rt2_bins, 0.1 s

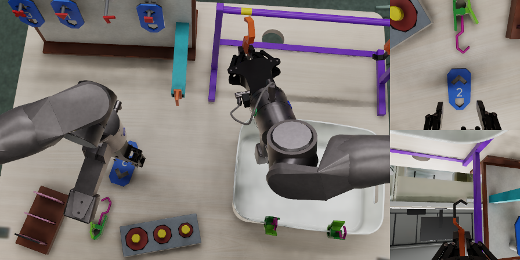R 506 -56 193, 85 22 -49, -25 97 -1, 10. L 331 167 54, 0 0 -100, 24 97 0, 54. Camera 124 9 975, 28 2 -96, 7 -100 0

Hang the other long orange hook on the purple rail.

0 128 128 128 128 128 128 255 128 128 128 128 128 128 56
